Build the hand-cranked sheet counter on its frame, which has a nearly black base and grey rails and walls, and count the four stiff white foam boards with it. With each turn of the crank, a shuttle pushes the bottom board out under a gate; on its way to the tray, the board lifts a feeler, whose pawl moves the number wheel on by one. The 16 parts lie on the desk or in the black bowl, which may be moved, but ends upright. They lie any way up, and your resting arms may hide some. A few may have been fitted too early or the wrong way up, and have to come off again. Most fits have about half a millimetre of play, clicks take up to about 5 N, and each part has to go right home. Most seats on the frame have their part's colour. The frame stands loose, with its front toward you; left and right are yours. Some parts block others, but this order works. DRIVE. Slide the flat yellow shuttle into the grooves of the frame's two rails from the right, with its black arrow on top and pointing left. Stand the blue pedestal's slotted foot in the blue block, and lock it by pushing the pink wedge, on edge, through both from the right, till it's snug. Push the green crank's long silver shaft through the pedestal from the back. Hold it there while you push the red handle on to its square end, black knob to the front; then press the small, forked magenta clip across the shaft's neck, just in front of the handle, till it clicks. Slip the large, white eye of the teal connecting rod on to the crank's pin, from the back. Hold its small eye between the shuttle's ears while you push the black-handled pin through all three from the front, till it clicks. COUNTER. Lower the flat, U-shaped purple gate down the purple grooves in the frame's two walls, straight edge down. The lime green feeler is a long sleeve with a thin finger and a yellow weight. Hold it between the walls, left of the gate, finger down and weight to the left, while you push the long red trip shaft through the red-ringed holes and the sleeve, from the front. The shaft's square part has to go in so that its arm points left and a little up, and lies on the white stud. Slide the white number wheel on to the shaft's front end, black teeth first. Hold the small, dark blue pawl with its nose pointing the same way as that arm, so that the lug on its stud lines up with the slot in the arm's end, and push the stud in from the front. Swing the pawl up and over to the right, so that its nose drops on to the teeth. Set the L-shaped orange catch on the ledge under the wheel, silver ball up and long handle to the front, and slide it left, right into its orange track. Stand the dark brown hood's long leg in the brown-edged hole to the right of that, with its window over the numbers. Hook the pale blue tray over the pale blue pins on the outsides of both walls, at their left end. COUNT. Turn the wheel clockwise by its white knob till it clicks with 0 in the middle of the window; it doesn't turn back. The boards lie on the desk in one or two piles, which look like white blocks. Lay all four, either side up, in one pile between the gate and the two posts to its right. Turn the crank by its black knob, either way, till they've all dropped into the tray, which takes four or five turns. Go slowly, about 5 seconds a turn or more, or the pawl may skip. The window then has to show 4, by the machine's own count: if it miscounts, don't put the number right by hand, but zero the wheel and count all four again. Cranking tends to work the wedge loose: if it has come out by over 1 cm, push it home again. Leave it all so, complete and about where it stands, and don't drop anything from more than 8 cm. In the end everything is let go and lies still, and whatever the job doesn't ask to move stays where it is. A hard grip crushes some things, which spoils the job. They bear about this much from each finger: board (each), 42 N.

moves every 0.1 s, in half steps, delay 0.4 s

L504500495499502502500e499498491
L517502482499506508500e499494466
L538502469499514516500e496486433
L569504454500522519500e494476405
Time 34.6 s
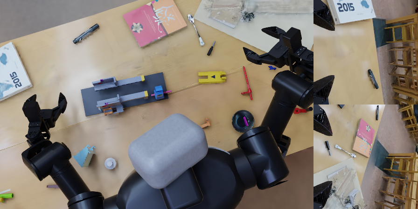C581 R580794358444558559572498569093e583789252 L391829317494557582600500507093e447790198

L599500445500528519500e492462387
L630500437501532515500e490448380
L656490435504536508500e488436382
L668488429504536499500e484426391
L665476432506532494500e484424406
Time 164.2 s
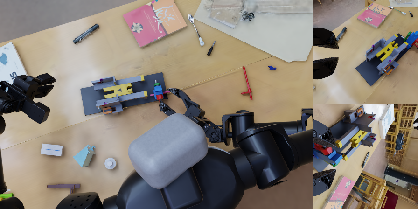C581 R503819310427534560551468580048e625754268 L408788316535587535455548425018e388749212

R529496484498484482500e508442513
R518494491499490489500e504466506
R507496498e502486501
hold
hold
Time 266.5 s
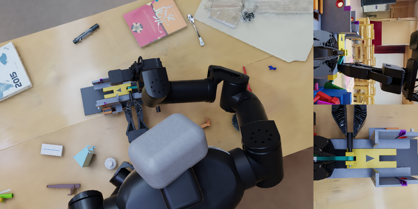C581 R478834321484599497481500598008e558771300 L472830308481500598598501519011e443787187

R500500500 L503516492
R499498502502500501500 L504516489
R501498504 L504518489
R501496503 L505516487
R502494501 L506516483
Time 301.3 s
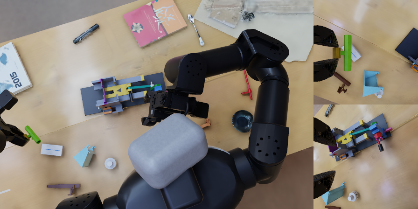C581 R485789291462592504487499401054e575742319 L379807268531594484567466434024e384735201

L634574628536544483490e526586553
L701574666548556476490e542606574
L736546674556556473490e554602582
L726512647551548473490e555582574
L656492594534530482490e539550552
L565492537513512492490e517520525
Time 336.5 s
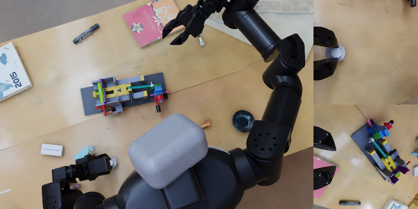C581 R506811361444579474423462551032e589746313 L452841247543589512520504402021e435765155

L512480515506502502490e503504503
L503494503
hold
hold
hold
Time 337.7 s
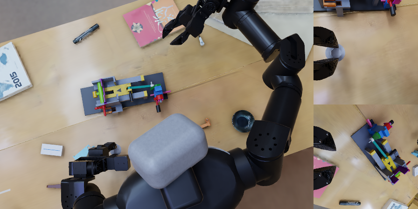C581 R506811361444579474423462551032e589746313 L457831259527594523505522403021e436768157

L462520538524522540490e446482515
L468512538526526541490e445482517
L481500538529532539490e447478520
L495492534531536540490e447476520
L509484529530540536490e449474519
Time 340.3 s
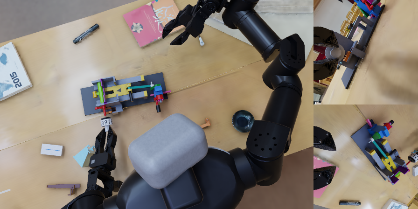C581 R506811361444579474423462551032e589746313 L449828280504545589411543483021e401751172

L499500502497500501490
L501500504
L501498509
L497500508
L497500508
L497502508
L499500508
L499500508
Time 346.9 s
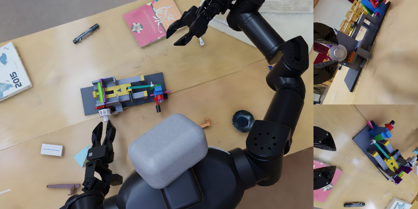C581 R513815362442578476428464559032e594747310 L447826286504546589411542482031e399751174

R771572445486556466500e594438422
R766546439490550463500e578424432
R741520439491540463500e556420447
R702500447495532465500e538424462
R653490460497522472500e524438474
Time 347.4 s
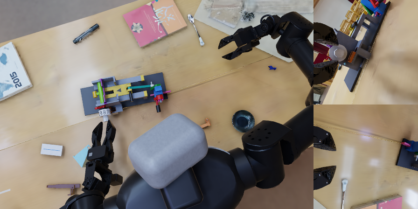C581 R570839356449586492463487592032e619741293 L447826286504546589411542482031e399751174

R586490472497510484500e512464485
R532498488498504493500e504486495
R503500497
hold
hold
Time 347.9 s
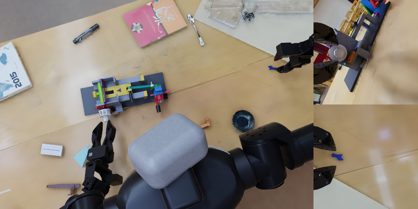C581 R622842345475597500491498600032e631723282 L447826286504546589411542482031e399751174

hold
R498508499499500502494
R496516499499500502494
R494518498499500502495
R494516498
R497514501
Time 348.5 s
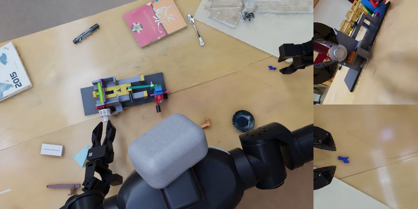C581 R624842344477597500492498600032e632722281 L447826286504546589411542482031e399751174

R496514501
R496514499
R496508499
R496508499
R496508501499498502500
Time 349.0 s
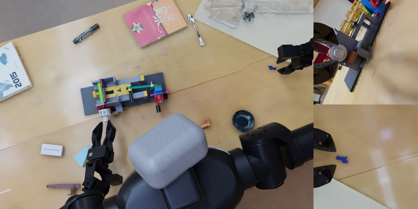C581 R623845344476597500492499600027e631725282 L447826286504546589411542482031e399751174

R496510501
R497510501
R496510501
R496508501
R496508501
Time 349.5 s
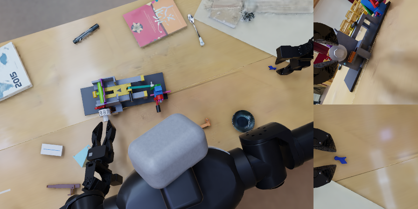C581 R623848344475597499492499600027e630727282 L447826286504546589411542482031e399751174

R496508501
R494510500
R496508501
R498506499
R498506499
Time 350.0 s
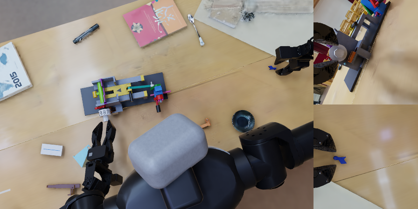C581 R623849344475597499492499600027e630729283 L447826286504546589411542482031e399751174

R498506499500498500474
R498504499500498500474
R497502501500500500482
R496504501499500502492
R496504501499500502492
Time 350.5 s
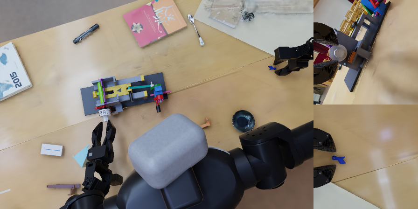C581 R622851344475597499491499600023e629730283 L447826286504546589411542482031e399751174

R496504501500500500492
R496502501
R496502501
R496504501
R496504501
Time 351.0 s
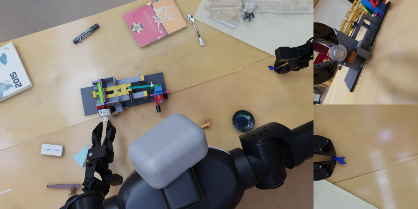C581 R622851344475597498491499600009e629731283 L447826286504546589411542482031e399751174

R496502501
R496502501
R497502501
R497502501
R496504501
R496502501
R497502501
R497502501
R496502501
R466488488495500509492e503494499
R401452456479496524492e508476496
R358414426466490537492e511462493
R385416441474490531492e508468494
R452460475489494513492e503484497
R493490496
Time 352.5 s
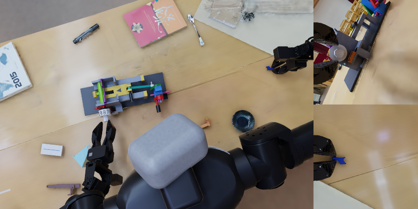C581 R616849341470595494491503600009e629730283 L447826286504546589411542482031e399751174

hold
hold
hold
R472504495497500503492e497508503
R395520479490498518492e488534511
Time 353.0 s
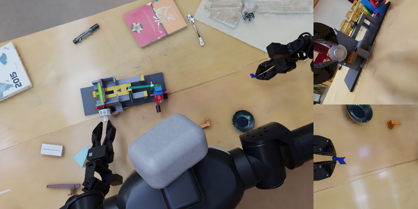C581 R598837332455587479484516597009e630726282 L447826286504546589411542482031e399751174

R291528450479496535492e475570519
R217518413467496546492e461596521
R180482380460494554492e448610516
R306476419476494534492e466566507
R317450410474492533492e461566503
R276414381461490540492e443586500
R331424402473488535492e456564498
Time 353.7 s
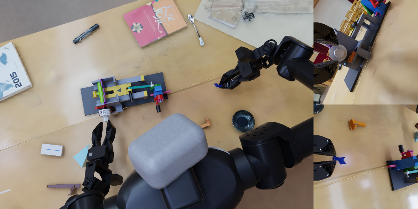C581 R553841319436568464478529593009e625739285 L447826286504546589411542482031e399751174

R381422421478492526492e464548494
R382412417474492525492e461550491
R399416423481490525492e463544491
R467466474493496508492e487516495
R495492496
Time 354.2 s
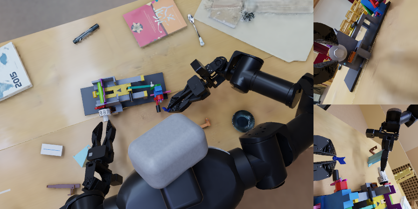C581 R506826295424535445461543581009e614758286 L447826286504546589411542482031e399751174

hold
hold
hold
L492492506499496497500e497496503
L478466516496486492500e487484508
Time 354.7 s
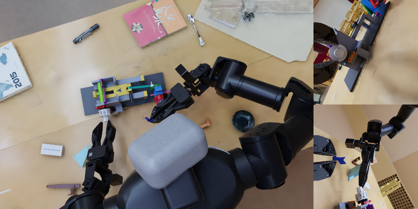C581 R491814284423520439453546575009e608764285 L447826286504546589411542482031e399751174

L464434524493476485500e473468516
L467414522488472479500e464456524
L482410511483472475500e463448528
L503416492479476474500e464446530
L522428480476484477500e469448529
L530444474477492481500e477456524
L523462482487498489500e487472514
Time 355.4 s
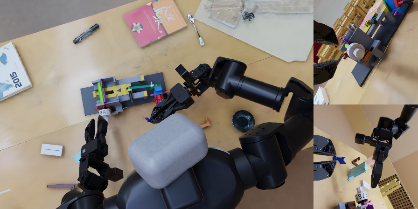C581 R491814284423520439452547575009e608764285 L440814289494555583423550461031e394744178

L511482493e494488506
hold
hold
hold
hold
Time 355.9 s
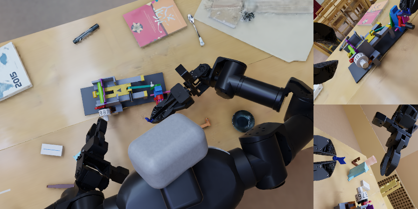C581 R491814284423520439452547575009e608764285 L444801284495570571436552444031e388734183

L497504501498498499500e503504499
L498518499492498497500e505514498
L500536500487498495500e508524496
L499546502483496494500e511536499
L509550503480498491500e514546503
L523548506477500486500e516552508
L536540512477504481500e518558517
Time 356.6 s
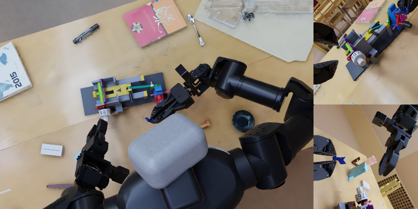C581 R491814284423520439452547575009e608764285 L444804283495574568437551441031e388736183

L553528518477508480500e518562527
L566510525481512476500e521562539
L581492528484516473500e520558545
L583476529488520473500e519552551
L585462525490522473500e518544553
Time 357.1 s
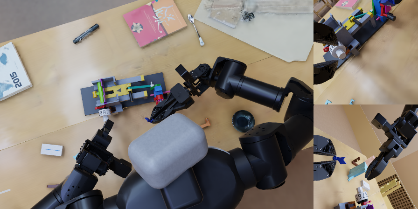C581 R491814284423520439452547575009e608764285 L451818282506587548442543431031e392747186

L574456523493522477500e516538552
L565454520498520480500e514528547
L548462514501516485500e509518537
L529476508501510492500e507512523
L511490506e505506510
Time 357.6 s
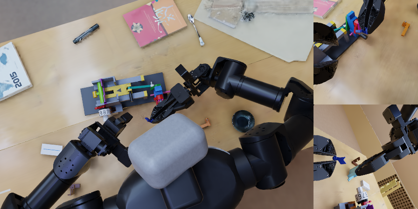C581 R491814284423520439452547575009e608764285 L472814285535589531441546434031e396760197

L506496502
hold
hold
hold
L503504499495502496500e502502507
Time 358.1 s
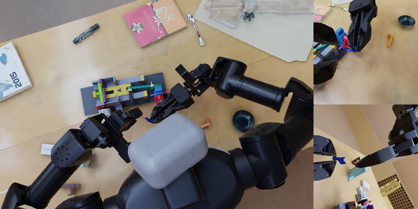C581 R491814284423520439452547575009e608764285 L480807288545585526439551439031e398764204

L504514495484508492500e503506522
L504518495472512488500e507510541
L504508499468514483500e510512552
L506490508469514479500e510510556
L504480514477510480500e510506550
L501482515488506485500e505502534
L499494508496502494500e503500516
